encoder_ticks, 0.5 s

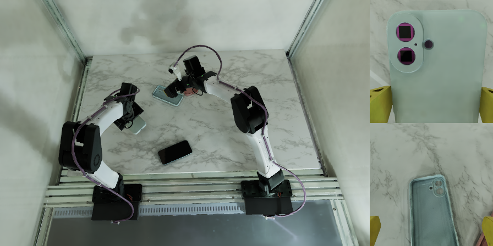R joints 33 133 104 -15 -23 -9, 483 74 101, 36 69 -63, 81 -56 -15, 93. L joints -10 91 55 -38 -12 -54, 325 274 70, 30 15 -94, 69 -72 10, 75. Camera -179 12 985, 46 1 -89, -2 -100 -2
2426,3562,3236,1878,1786,1941,93,1933,3088,2678,1613,1906,1432,75

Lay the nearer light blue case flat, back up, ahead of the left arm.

2447,3637,3335,1753,1840,1803,93,1927,3139,2612,1676,1859,1431,60
